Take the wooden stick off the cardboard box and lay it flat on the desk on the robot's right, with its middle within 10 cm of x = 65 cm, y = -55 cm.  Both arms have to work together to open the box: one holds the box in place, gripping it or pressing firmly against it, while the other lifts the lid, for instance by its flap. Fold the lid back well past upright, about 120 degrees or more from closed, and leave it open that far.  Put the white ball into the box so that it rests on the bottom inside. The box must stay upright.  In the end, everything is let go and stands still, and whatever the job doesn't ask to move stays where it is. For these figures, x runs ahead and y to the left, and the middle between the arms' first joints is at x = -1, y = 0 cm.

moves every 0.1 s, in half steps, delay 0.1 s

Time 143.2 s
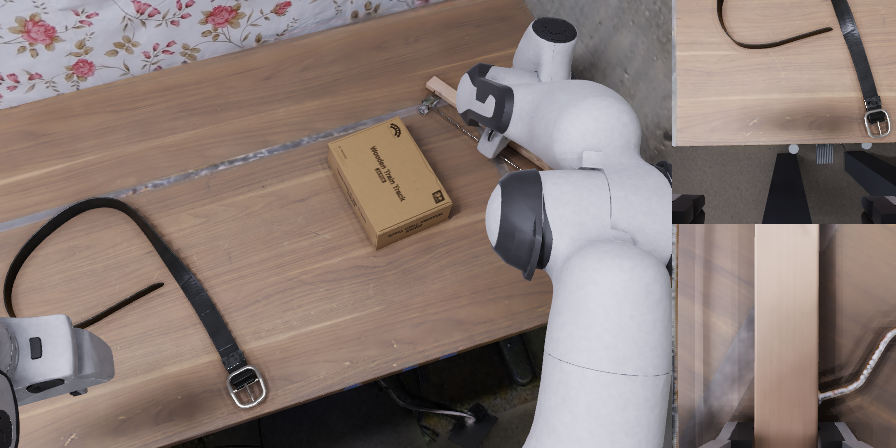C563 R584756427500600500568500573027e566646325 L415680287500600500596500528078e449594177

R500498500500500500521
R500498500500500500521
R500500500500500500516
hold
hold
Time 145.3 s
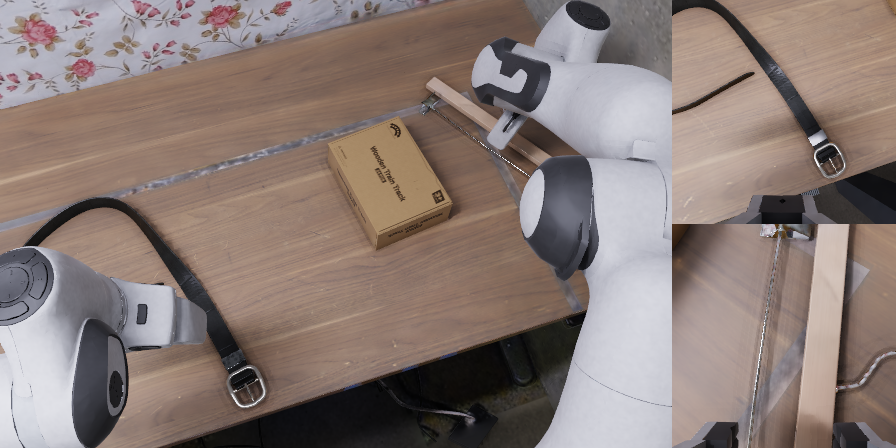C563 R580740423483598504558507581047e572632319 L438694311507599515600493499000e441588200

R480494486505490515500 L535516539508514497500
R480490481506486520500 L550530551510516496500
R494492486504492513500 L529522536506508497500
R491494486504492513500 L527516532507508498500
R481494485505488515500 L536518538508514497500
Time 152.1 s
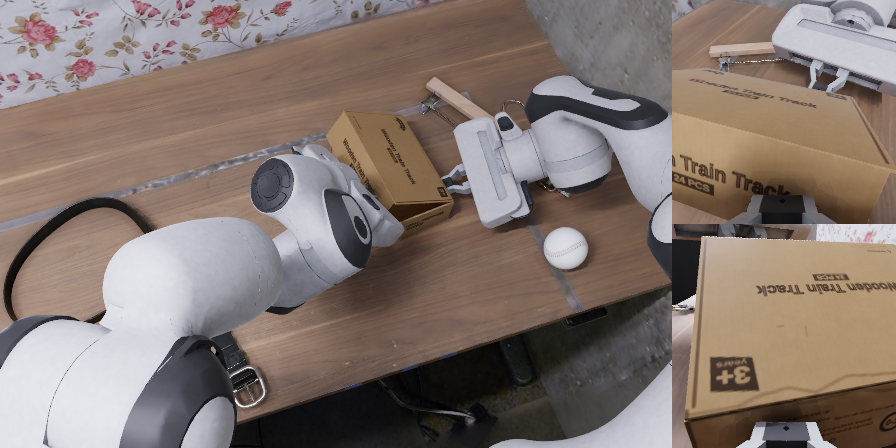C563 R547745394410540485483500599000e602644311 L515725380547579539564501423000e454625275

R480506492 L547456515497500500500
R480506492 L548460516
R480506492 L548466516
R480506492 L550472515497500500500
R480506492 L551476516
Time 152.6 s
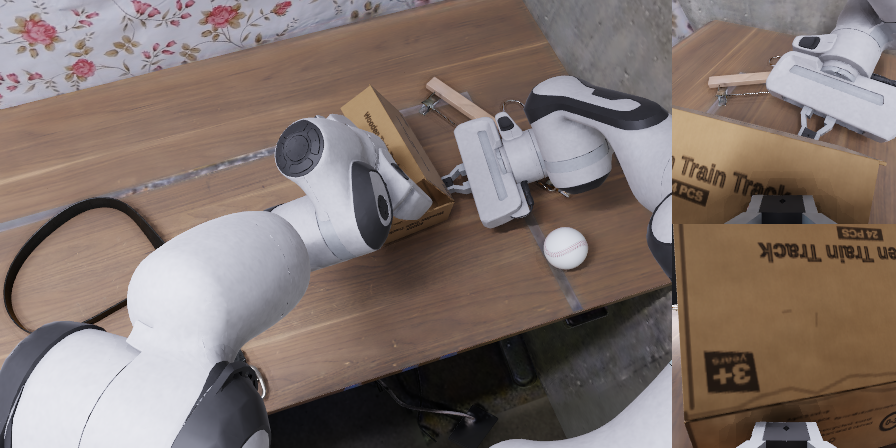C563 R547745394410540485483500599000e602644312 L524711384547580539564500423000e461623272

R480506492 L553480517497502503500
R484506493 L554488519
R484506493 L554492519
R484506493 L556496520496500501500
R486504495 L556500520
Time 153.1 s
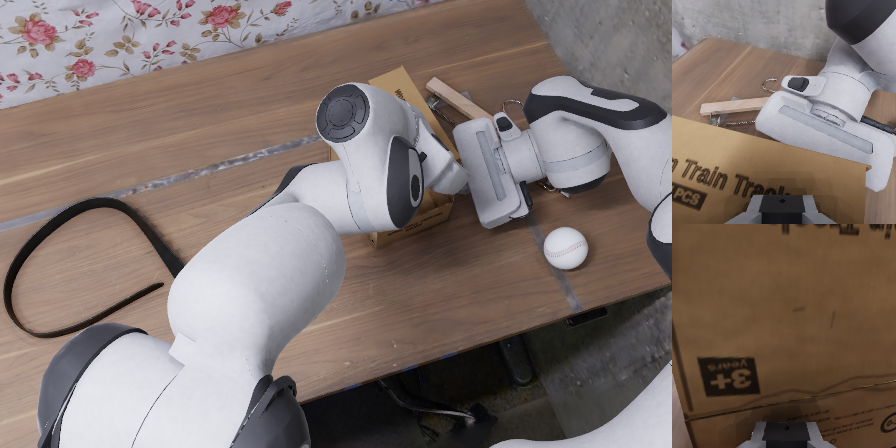C563 R547745393410540485483500599000e602644312 L538704390546580538563500423000e469628272

R487504496 L557502522
R491504497 L556506523497500503500
R494502500 L556508523
R499500501 L554512524
R500500503 L554514524496500501500
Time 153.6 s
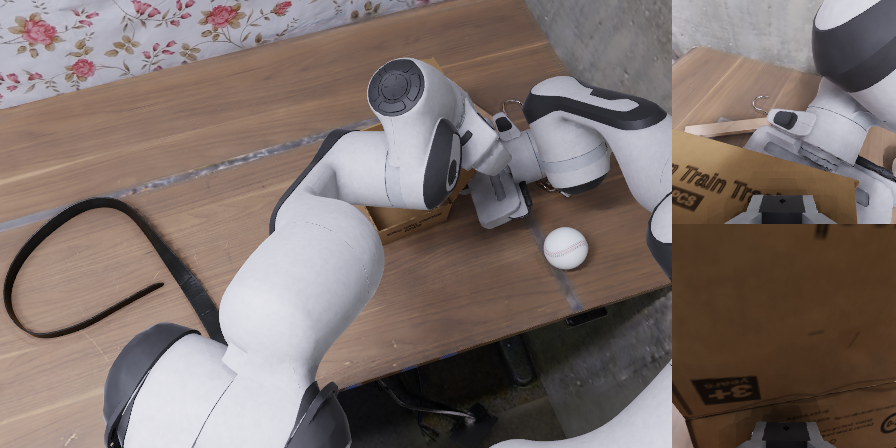C563 R546745393410540484483500598000e602645312 L553703396545581537563500423000e476640274

L534490516
L514466508
L499466501
L488478489
L483492483
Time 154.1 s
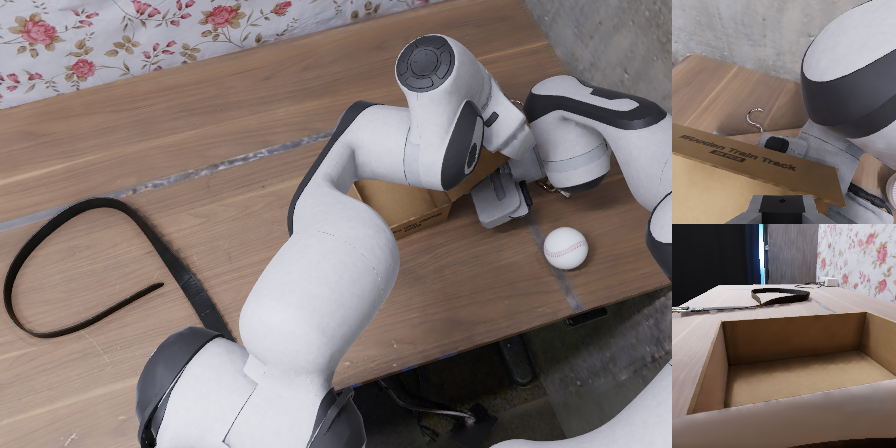C563 R546745393410539484483500598000e602645312 L557698398545582536563500423000e479646275

L481484482
L486482483
L490490487
L491494489
L491492492
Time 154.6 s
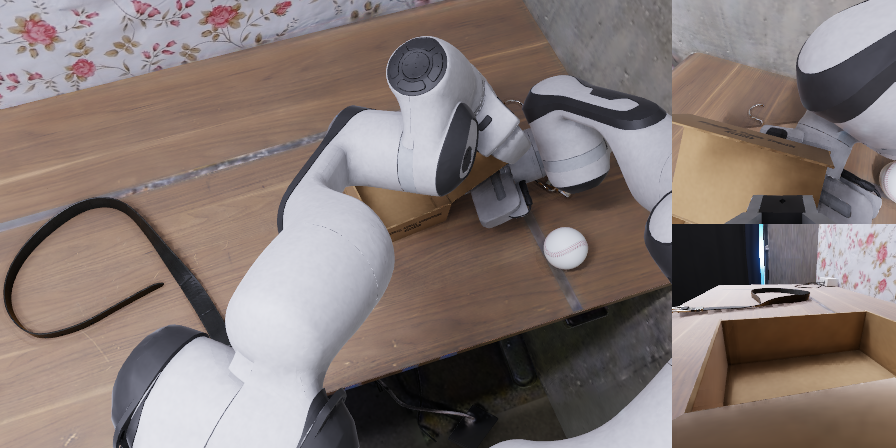C563 R546745394410539484482500598000e602645312 L554695394544582536563500423000e477637273

L490490490
L490492490
L494494492
L497498497
hold
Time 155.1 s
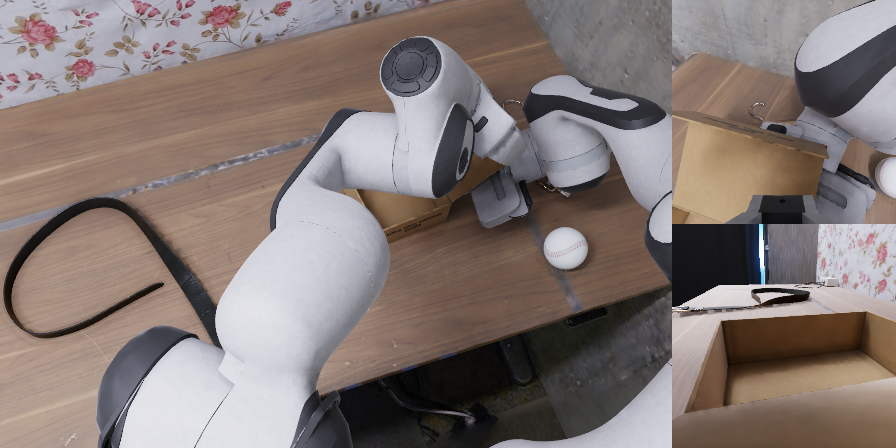C563 R546745394410539484482500598000e602645312 L552693393544582536563500423000e475632271

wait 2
R518490501 L473498485499496501500
R535480504 L447496471496492501500
R545474505500502500500 L431492462494490503500
R542474499 L434490462494490503500
R537480494 L437496464496490504500
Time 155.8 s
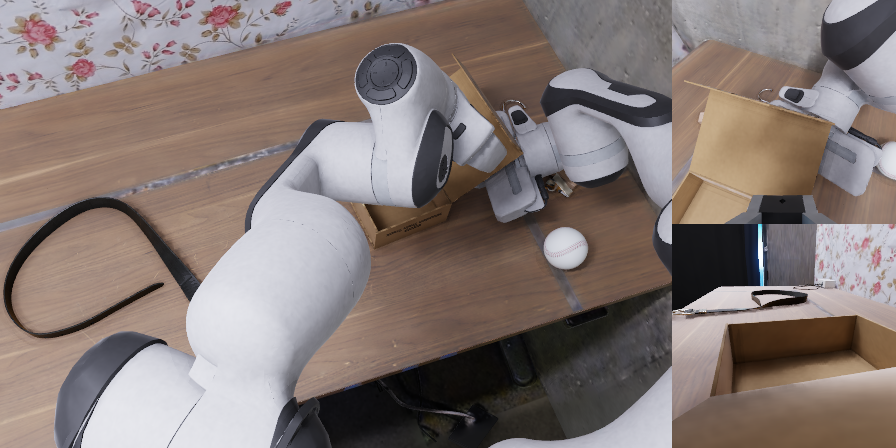C563 R554740395409539485483500599000e603642309 L540692387541584536568498427000e471622266

R537478494500502500500 L439496466496490504500
R539480474500504494500 L437492464494490503500
R537482453501506490500 L437492464494492503500
R533484440503506486500 L437494464494492503500
R531484441504506487500 L439494466497490503500
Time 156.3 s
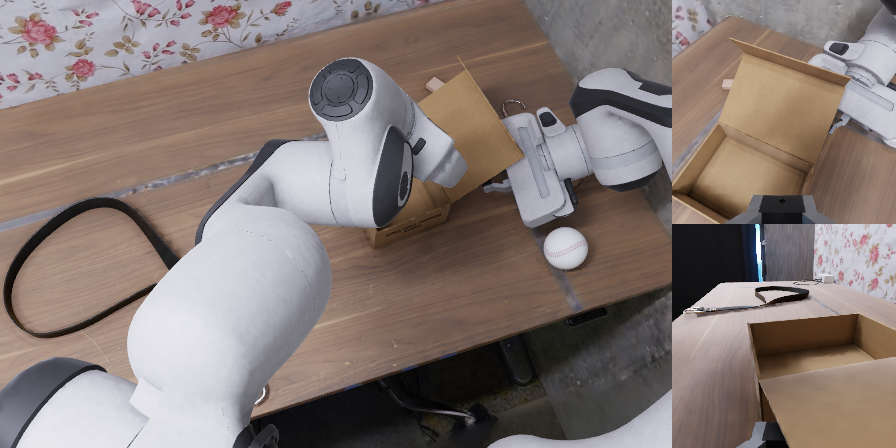C563 R564736387412546488487501599000e605633303 L524690378535587535574497433000e464610258

R531484439503506489500 L439494466497490503500
R533486437501506487500 L437494464494490503500
R532490447503506486540 L437492464494490503500
R525492460503506486540 L437492464494490503500
R522494466504506487540 L438494463496490504500
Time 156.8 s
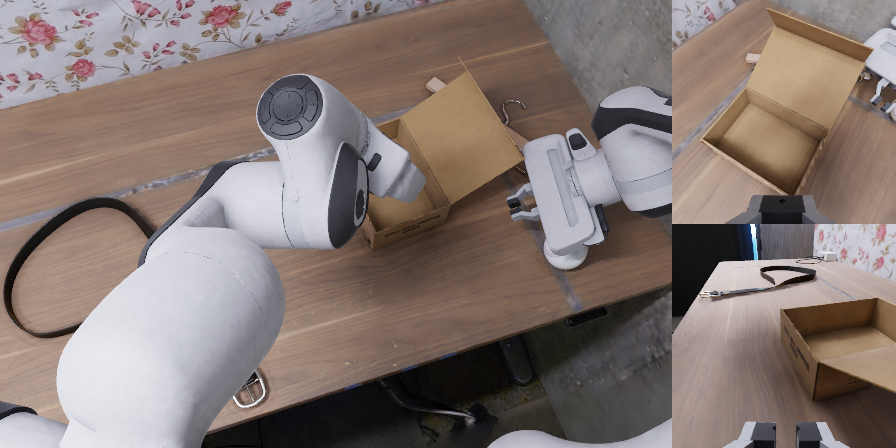C563 R573732374418556492491501600031e603619293 L507688370530589534580496440000e458602250

R525496471503504483540 L436494466496492504500
R525498477502502477530 L437492467494492503500
R521500481502498474515 L439494466494490503500
R519502483502498474500 L439494466496490504500
R524502484502500477500 L438494463496490504500
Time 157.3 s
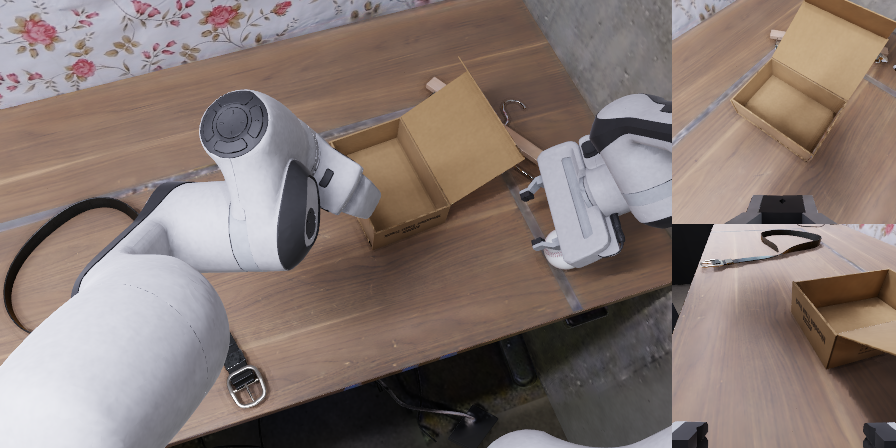C563 R579732369430572494492500600077e597611289 L491687361525591533585496447000e452596241

R525502485502500477500 L437492464494490503500
R524504487501500476500 L437492464494492503500
R521502490502500474500 L439492466494492503500
R520502491502500474500 L439494466494490503500
R521504490502500474500 L437494464494490506500
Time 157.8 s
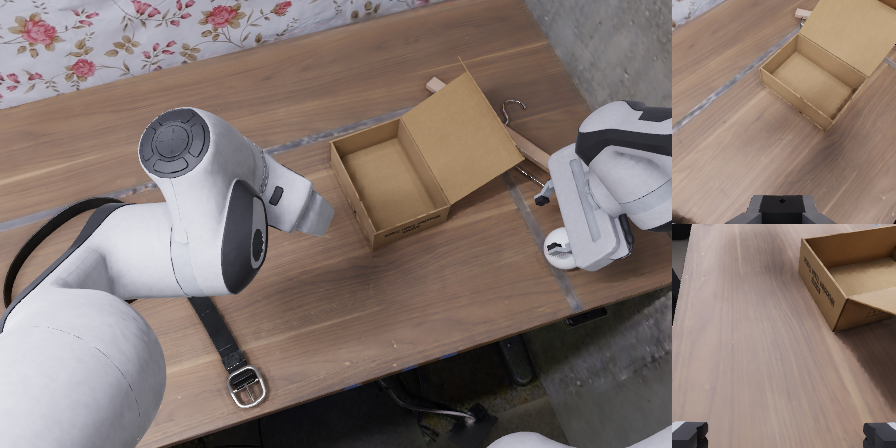C563 R585732367448585496492499600077e590605286 L475685353520593531589496455000e446591232

R522504491501498476500 L437492464494490506500
R521504493501500476500 L439492466494490503500
R523504494501500476500 L439492466494492503500
R521504493502500474500 L437494464494492503500
R522504491502500474500 L437494464494490503500
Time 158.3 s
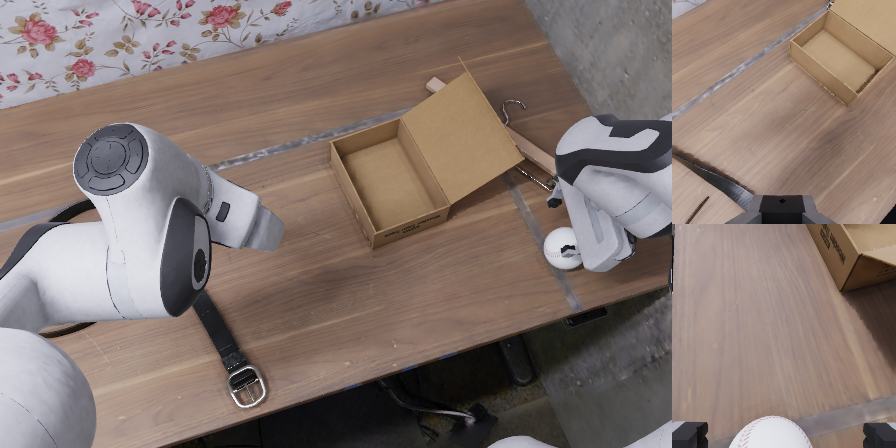C563 R591732366468595497491500600077e585602286 L458684344514595527593497462000e440589223

R522502491502500474500 L439494466496490504500
R522504491501498476500 L439494466496490504500
R521504493501498476500 L440494464494490503500
R523504494502500474500 L438492463494490503500
R521502493502500474500 L439492466494490503500
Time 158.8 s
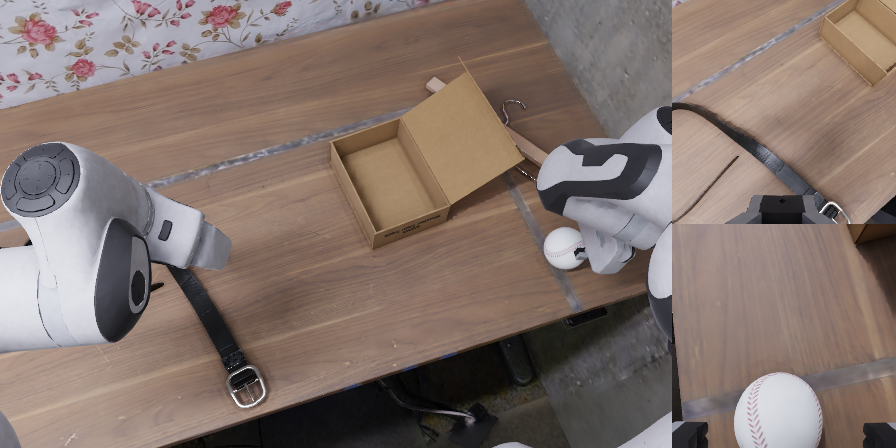C563 R597733365489599499489500599077e580601285 L442682335509596525596498471000e436588215

R520502491502500477500 L444494469494492503500
R514500494503500486500 L464496479
R507500496 L474496484497496503500
R501500496 L474498484
R501500496 L469498481497496503500
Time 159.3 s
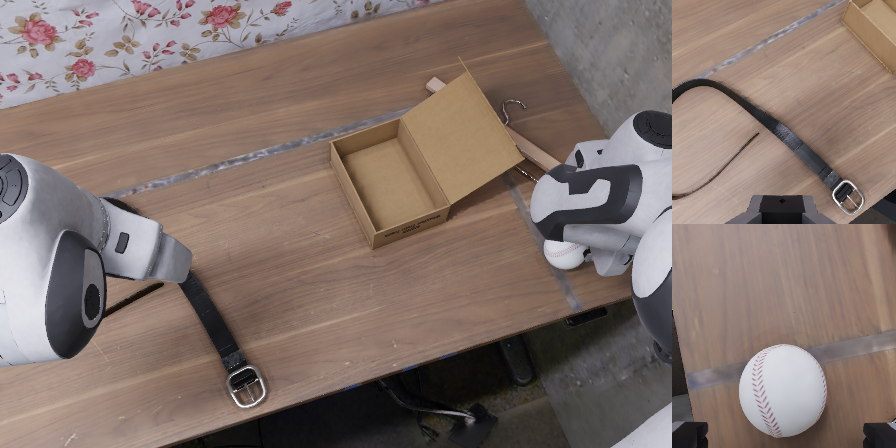C563 R600733365500600500489500599077e578600286 L432681330506597522597499476000e434588209

R499500496 L474496484499496501500
R500500497 L481498488
L484498490499496501500
L486500489
L487498490
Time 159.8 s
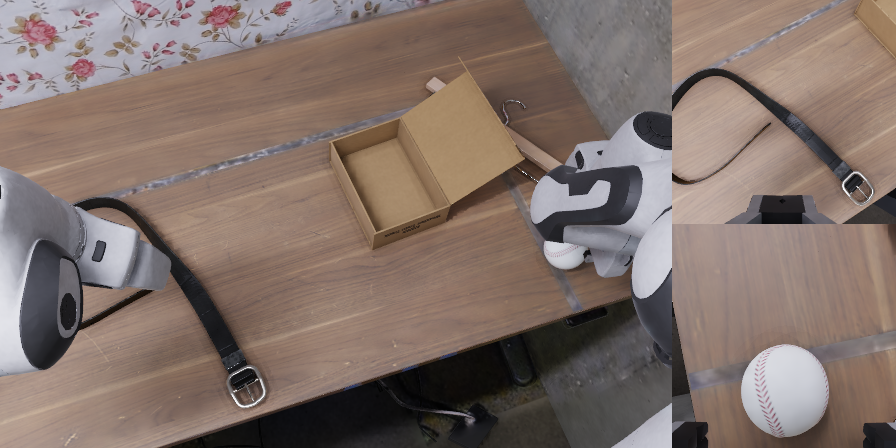C563 R600733364500600500489500599077e578600285 L427680327505598521598500478000e434588207

L487498490497498500500
L486498492
L491498495
L497498497
hold
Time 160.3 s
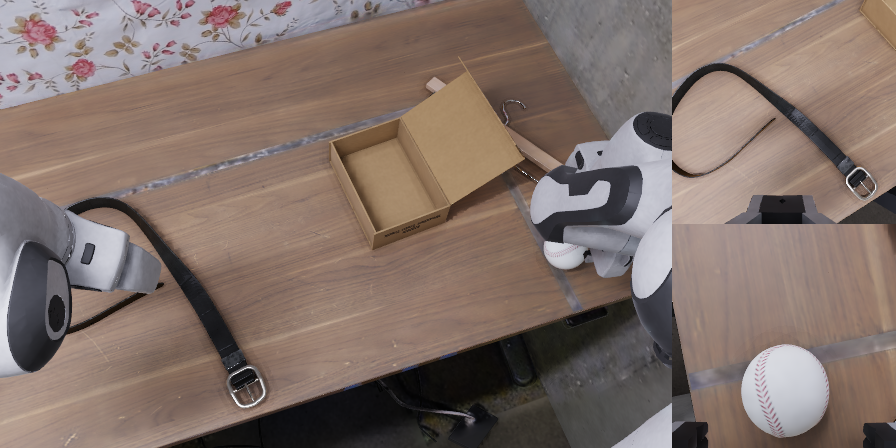C563 R600733364500600501489500599077e578600286 L425680326505598520598500479000e434588206

hold
R491522497
R484542496
R487538499
R497528503
R503520503
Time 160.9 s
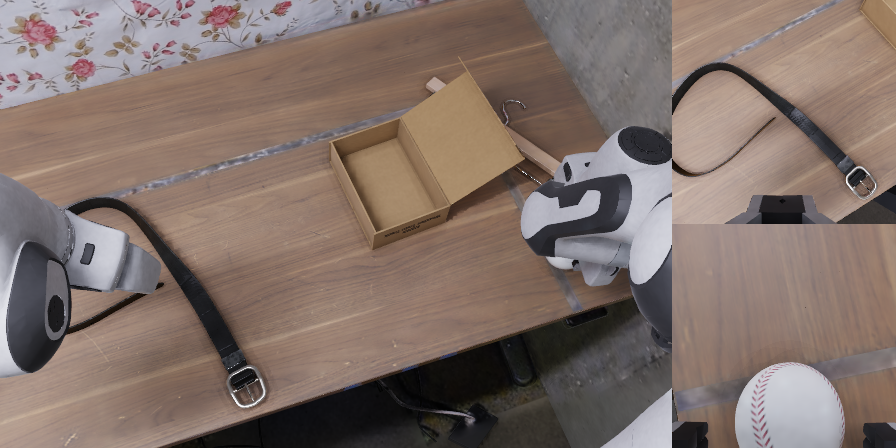C563 R598740364500600501489499599077e580603290 L425680326505598520598500479000e433588206

R499530501
R499522504
R503514503
R503512503
R499518501
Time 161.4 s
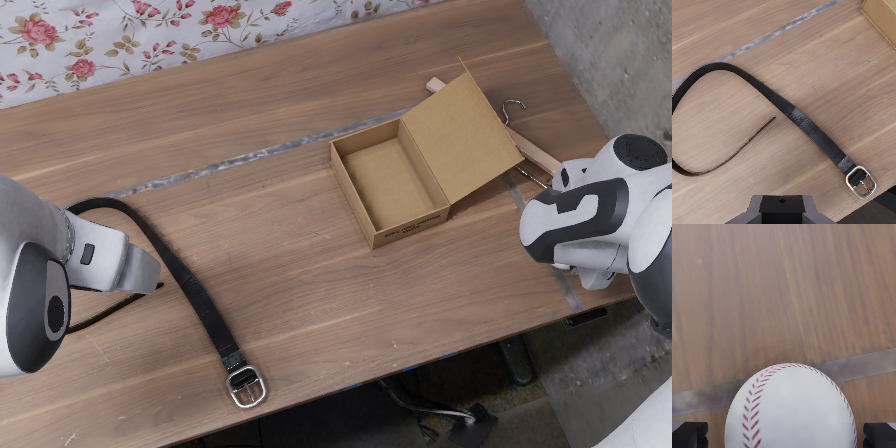C563 R598745363500600500489500599077e581605293 L425680326504598520598500479000e433588206

R500516503
R500514503
R500514503
R500512503
R501506501
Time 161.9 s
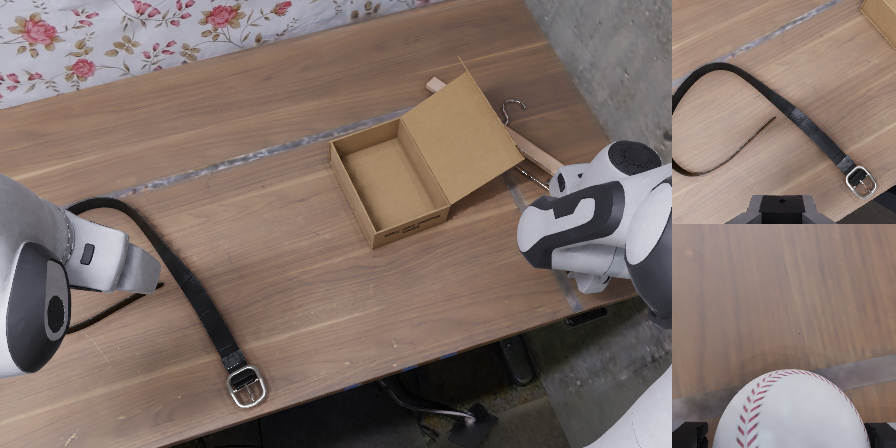C563 R597748364500600501489499599077e582607295 L425680326504598520598500479000e433588206

hold
hold
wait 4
R500502500499500499483
R500502500500500500483
R500502500500500500488
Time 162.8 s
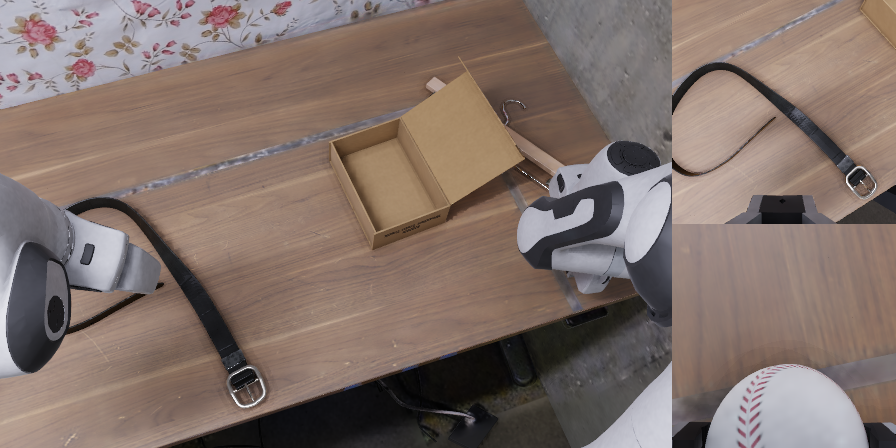C563 R598748364501600500489500599073e582608295 L425680326504598520598500479000e433588206

R500502500499500501489
R500502500499500501489
R487460496
R473418491500496500490
R443406484
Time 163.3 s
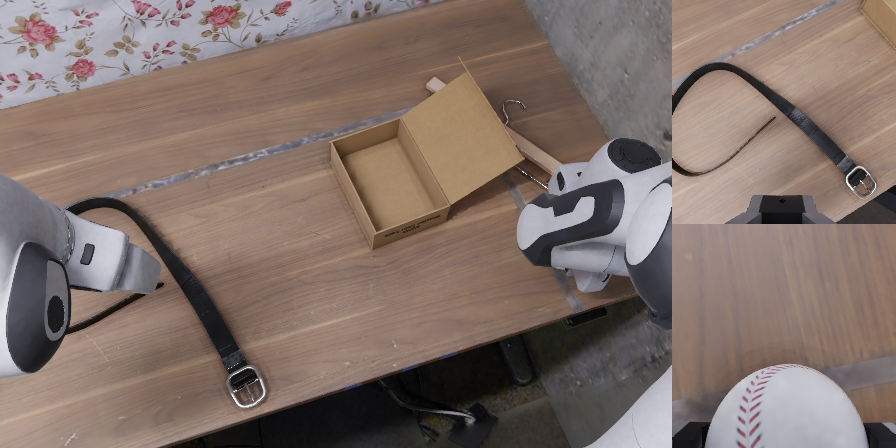C563 R595742364500600500488500599073e579605292 L425680326504598520598500479000e433588206

R423430479500496500490
R419472483
R432480487500498500490
R438478490
R460484492
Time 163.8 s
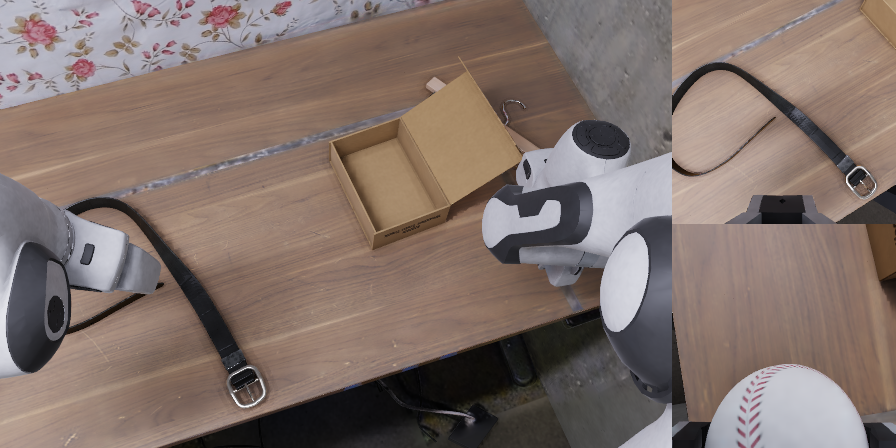C563 R576731360500600500485500599073e570596282 L425680326504598520598500479000e433588206

R459484497500498500490
R450484500
R432480498
R431480506500498500490
R439484514500496500490
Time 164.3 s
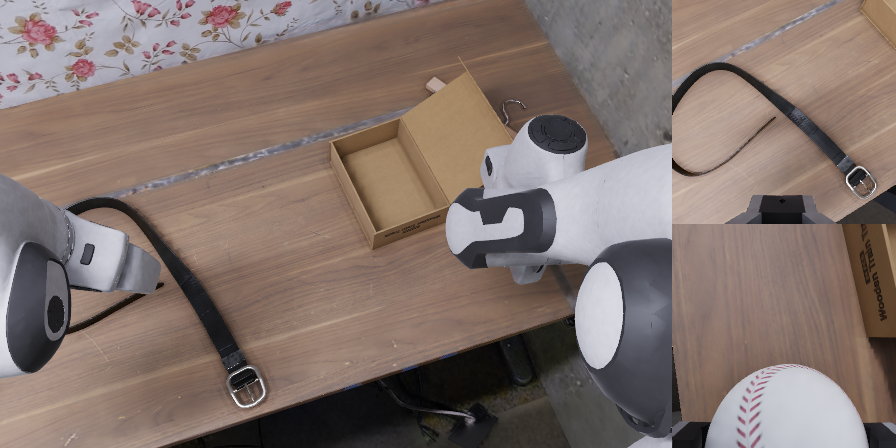C563 R562728360500600500483500599073e564595280 L425680326504598520598500479000e433588206

R445488519
R445492528499498499490
R448494536
R451496539499498499490
R453496543
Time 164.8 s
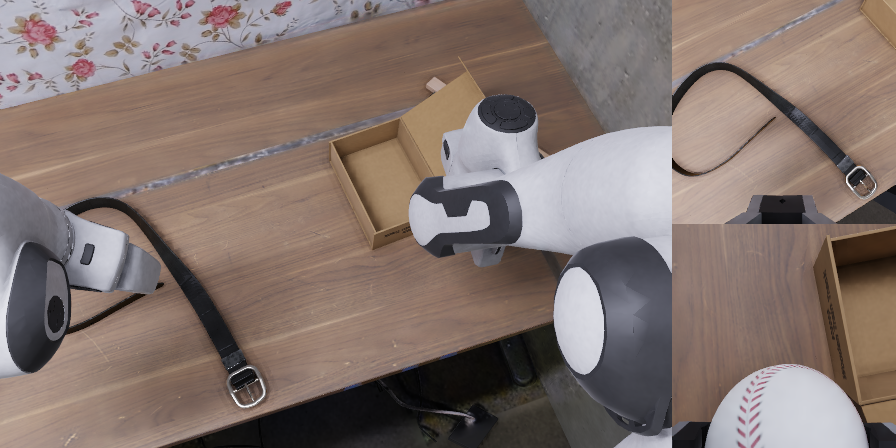C563 R547726368500600500480500598073e562596284 L425680326504598520598500479000e433588206

R454498548501498499490
R451500553
R472500532
R475496532499498499490
R468496542
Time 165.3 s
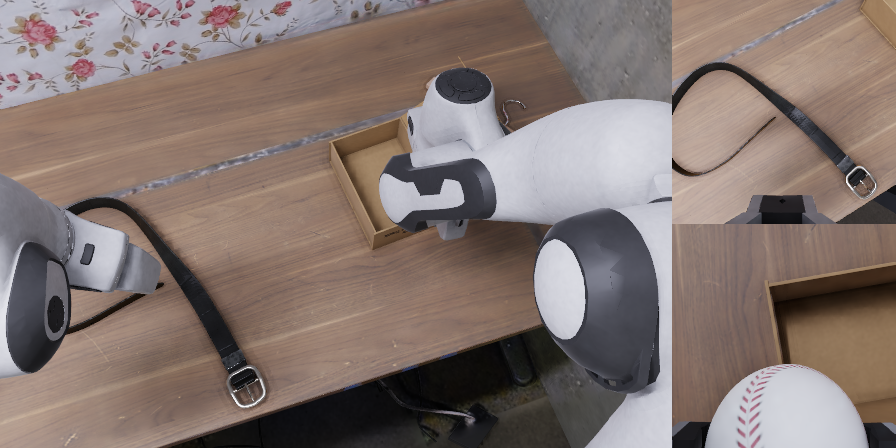C563 R538727378500600500479500598073e561601292 L425680326504598520598500479000e433588206

R453498552499496499490
R470500535
R484496526
R482496524
R475498526
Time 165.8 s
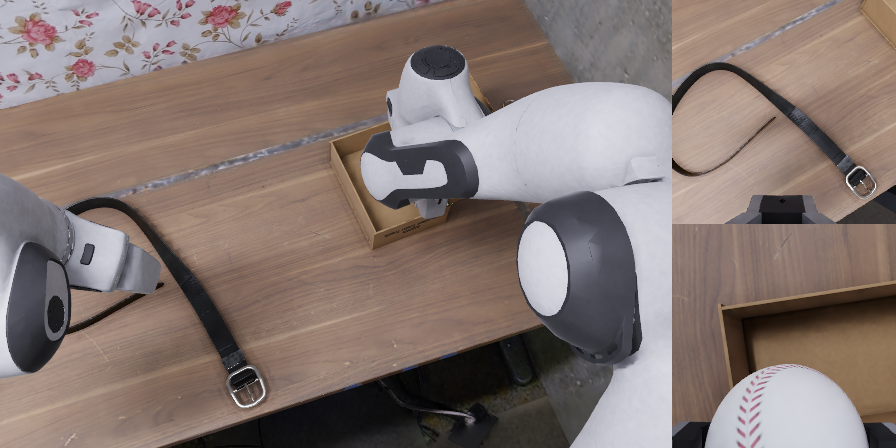C563 R529727387499600500477500597073e559605298 L425680326504598520598500479000e433588206

R481498520
R490496516500498497490
R490496513
R489498512
R490496513
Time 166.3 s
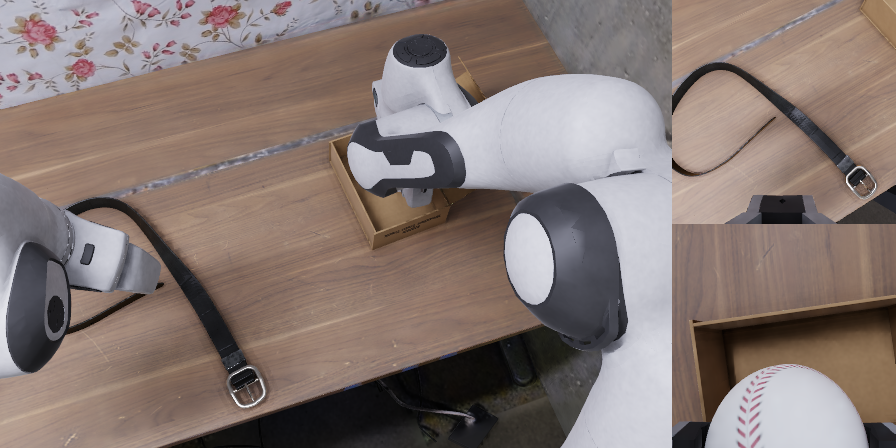C563 R525727391500600499476500597073e558608301 L425680326504598520598500479000e433588206

R493496513
R490496513
R493496507
R497496503
R503496500
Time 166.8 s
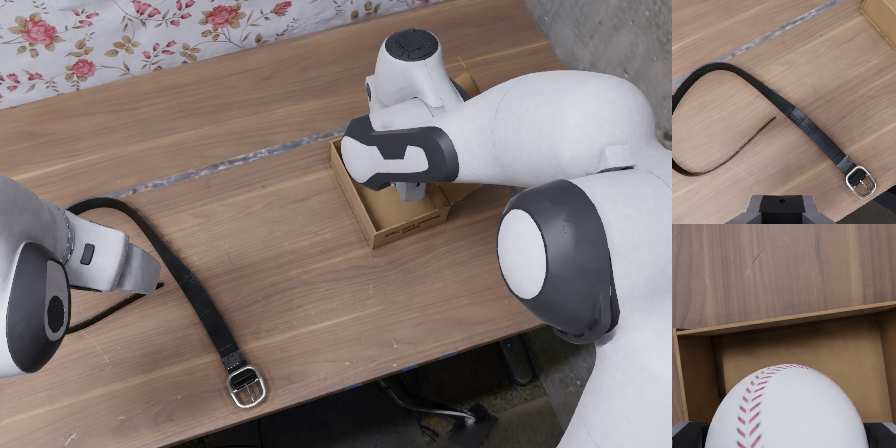C563 R523727393500600499476501597073e557609302 L425680326504598520598500479000e433588206

R503496500
R500494500
R500494500
R500496500
hold
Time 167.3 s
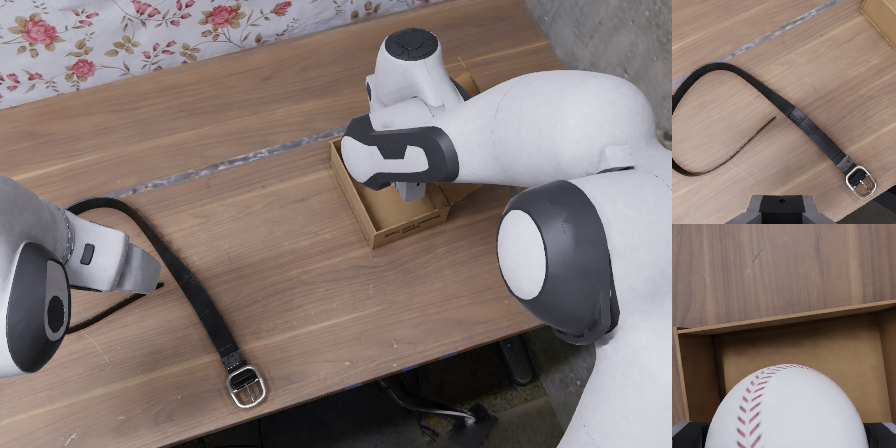C563 R523727393500600500476501597073e557610303 L425680326504598520598500479000e433588206

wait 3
R500530500
R500556500
R499566501
R500550503
R500532503
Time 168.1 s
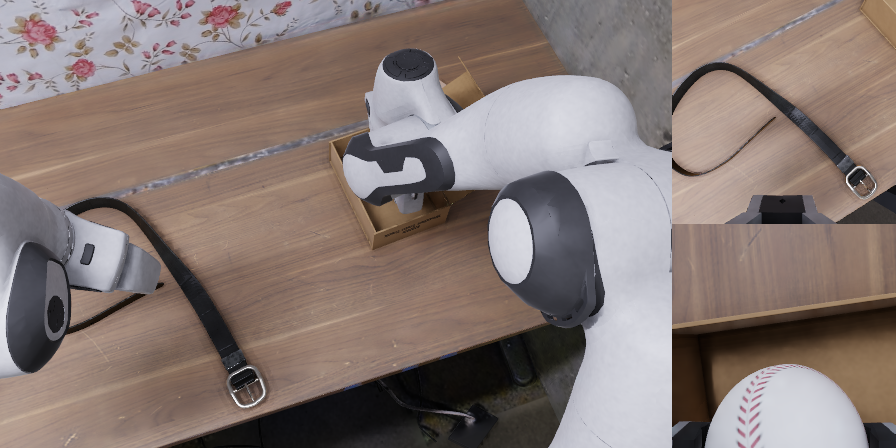C563 R524738393501600499476501597073e557614307 L425680326504598520598500479000e433588206

R499530501
R499530504
R499522504
R500516503
R499512501
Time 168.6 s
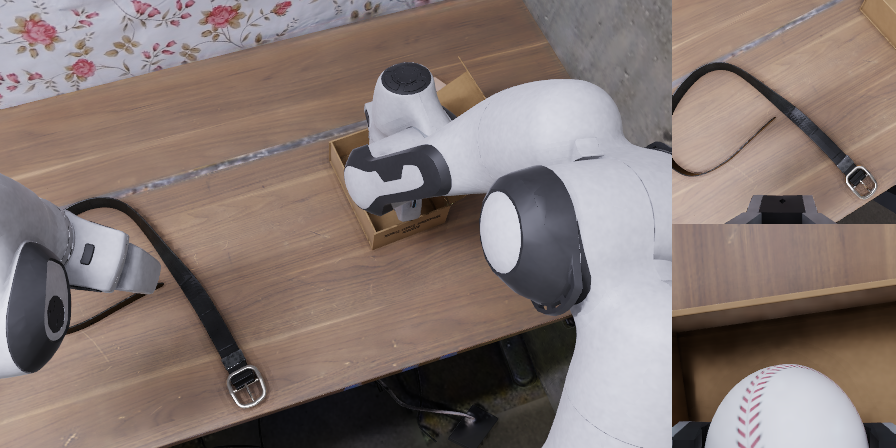C563 R524744393501600499476501597073e556618311 L425680326504598520598500479000e433588206

R500512503
R499514501
R499516501
R499516501
R500508503
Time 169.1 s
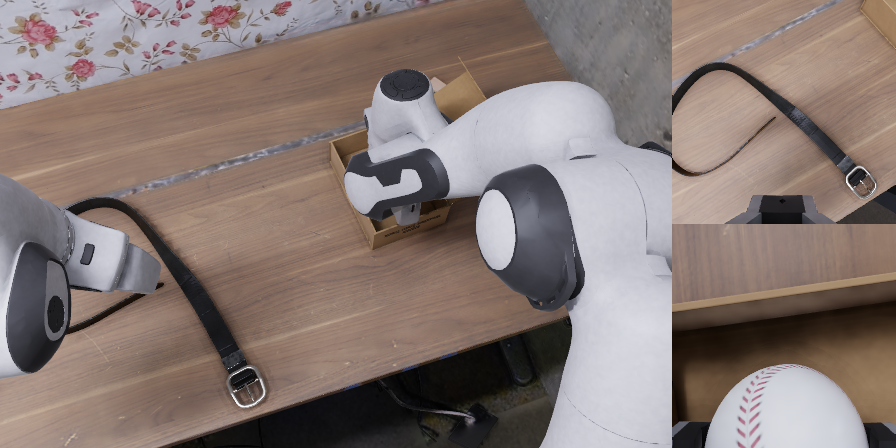C563 R524748393501600499476501597073e556619312 L425680326504598520598500479000e433588206

hold
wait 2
R499502501501500501514
R500502500501500501506
R500502500500500500505
hold
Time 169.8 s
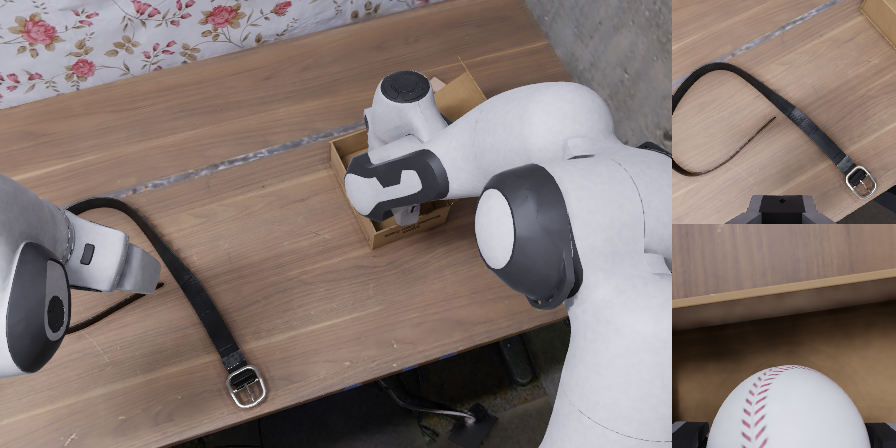C563 R524748393500600500476500597076e556620312 L425680326504598520598500479000e433588206

hold
hold
R499462499
R499422499
R501398493
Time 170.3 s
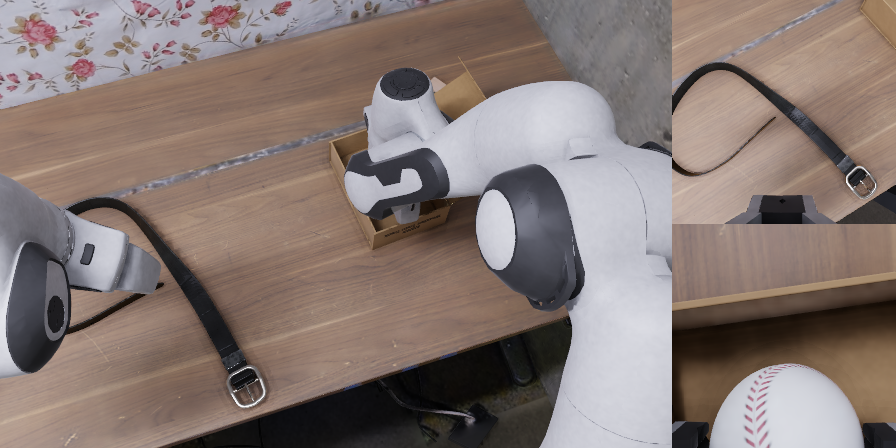C563 R523741394501600500476500597076e556617309 L425680326504598520598500479000e433588206

R504406490
R504420484
R505418480
R505412474
R507412473
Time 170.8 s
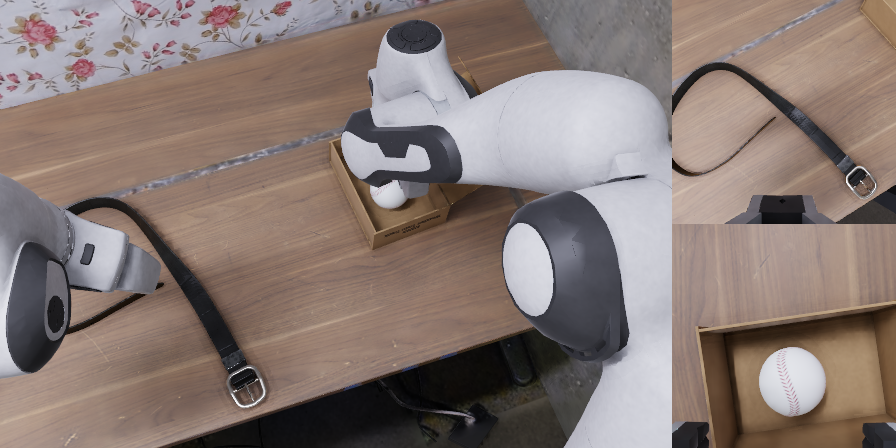C563 R524716391501600500476500597076e557605297 L425680326504598520598500479000e433588206

R504452484
R503490494
R500514500
R500506503
R501494501
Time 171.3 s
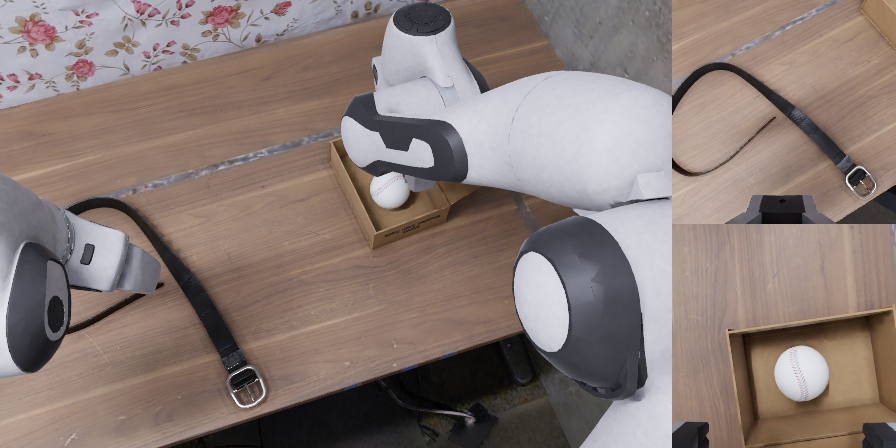C563 R525711389501600500476500597076e557600291 L425680326504598520598500479000e433588206

hold
hold
hold
hold
hold
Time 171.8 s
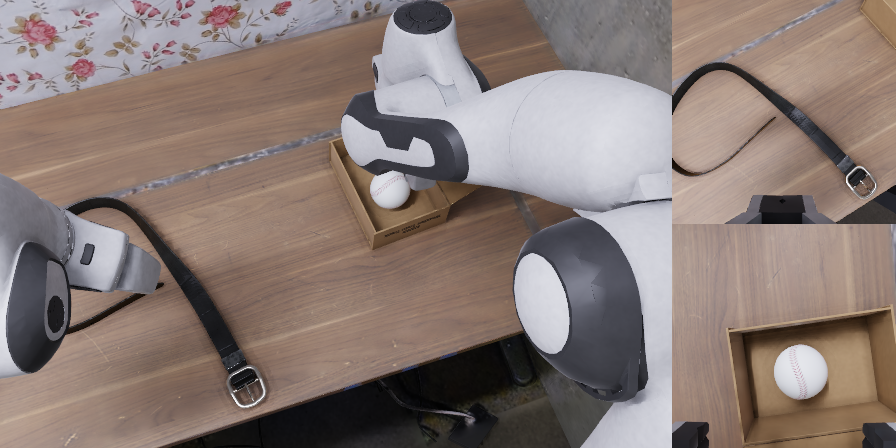C563 R525710389501600500476500597076e557600291 L425680326504598520598500479000e433588206

hold
hold
hold
hold
hold
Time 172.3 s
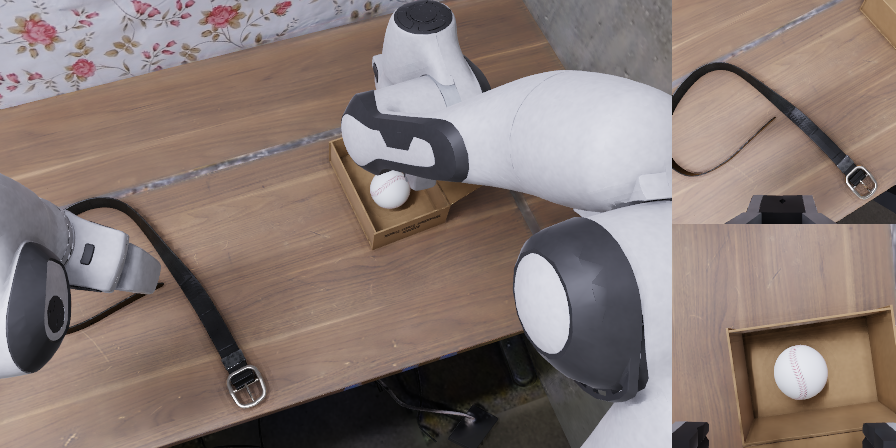C563 R525710389501600500476500597076e557600291 L425680326504598520598500479000e433588206

hold
hold
hold
hold
hold
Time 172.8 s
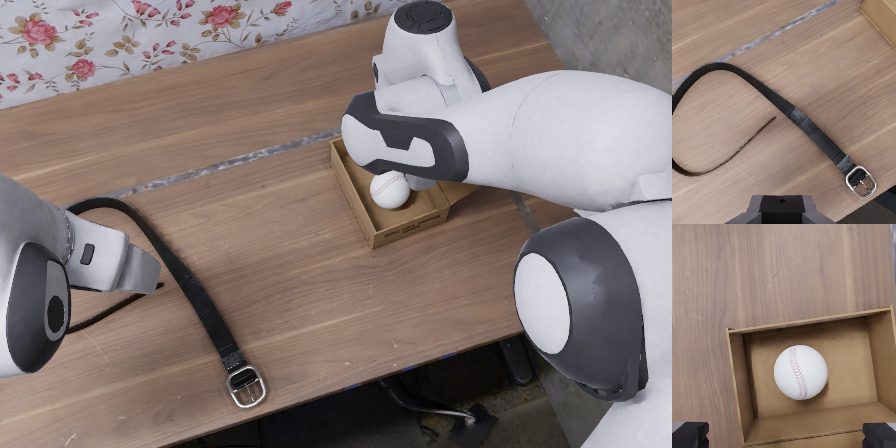C563 R525710389501600500476500597076e557600291 L425680326504598520598500479000e433588206

done
